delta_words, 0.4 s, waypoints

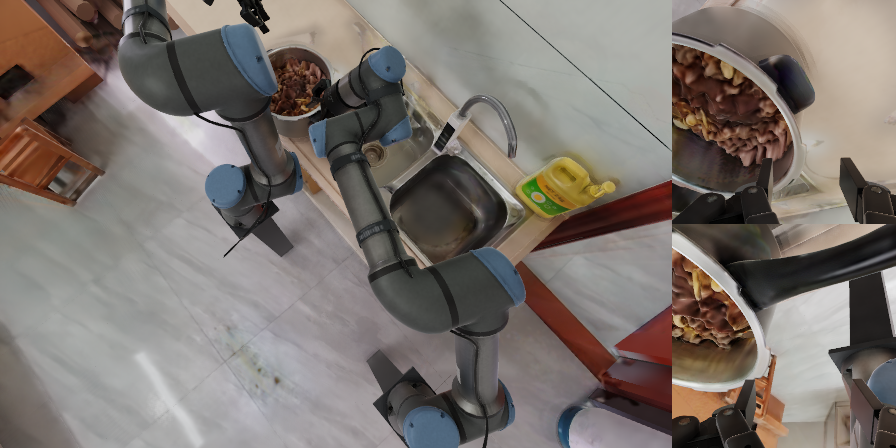R -68 873 501, -59 81 5, 18 19 -97, 66. L -210 861 804, 43 89 -15, -6 19 98, 47. Camera 1819, 0 97 22, 100 0 0

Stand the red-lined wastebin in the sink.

R right 23 down 35 near 87 tipaway 14 ccw 21 tipright 9 open 1 L down 1 near 1 tipaway 0 open 1
